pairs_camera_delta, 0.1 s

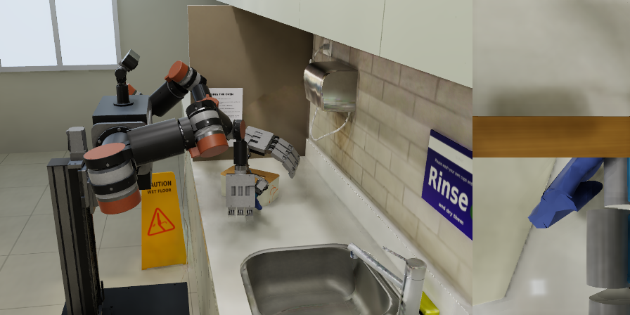R 61 155 1782, 9 2 100, 55 -83 -4, 0, tips -97 -78 126, -87 -93 122, -50 -87 90, -26 -103 87. L 109 52 1976, 9 73 68, 99 -13 1, 143, tips -103 37 147, -157 205 126, -125 219 128, -95 235 127. Camera 840, 0 -94 -34

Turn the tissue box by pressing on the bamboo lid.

R: position x=+28 y=-2 z=-5 rotation rx=-3.0 ry=-8.2 rz=-6.6 thumb thumb_x=+0 thumb_y=-1 thumb_z=-1 index index_x=+0 index_y=+0 index_z=+0 middle middle_x=+0 middle_y=+0 middle_z=+0 ring ring_x=+0 ring_y=+0 ring_z=+0 | L: position x=+0 y=+0 z=+0 grip=+1 thumb thumb_x=+0 thumb_y=+0 thumb_z=+0 index index_x=+0 index_y=+0 index_z=+0 middle middle_x=+0 middle_y=+0 middle_z=+0 ring ring_x=+0 ring_y=+0 ring_z=+0
